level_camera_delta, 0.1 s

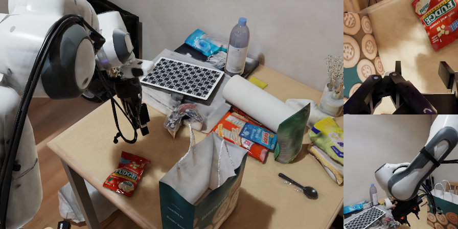R -92 787 701, 24 90 -37, -47 44 76, 57. Camera 971, 0 72 70, 100 0 0

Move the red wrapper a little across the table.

R473523504501504491501
